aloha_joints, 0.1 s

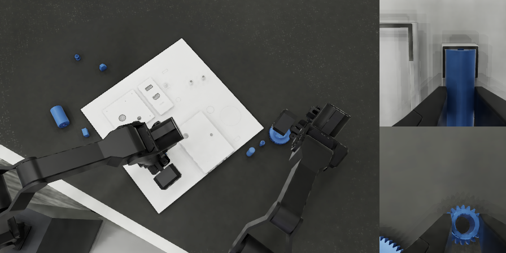R joints -16 126 95 -27 0 0, 521 -400 45, 51 -14 -85, -27 -96 0, 12. L joints -42 118 86 -49 -2 -11, 318 -30 29, 14 -9 -99, -52 -85 0, 11. Camera 185 -180 897, 27 11 -96, 34 -94 -1
[-0.732, 2.058, 1.506, -0.849, -0.027, -0.184, 0.13, -0.280, 2.200, 1.662, -0.479, -0.001, -0.004, 0.13]

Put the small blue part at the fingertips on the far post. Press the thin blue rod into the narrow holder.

[-0.732, 2.057, 1.505, -0.848, -0.027, -0.184, 0.07, -0.280, 2.200, 1.662, -0.479, -0.001, -0.004, 0.06]
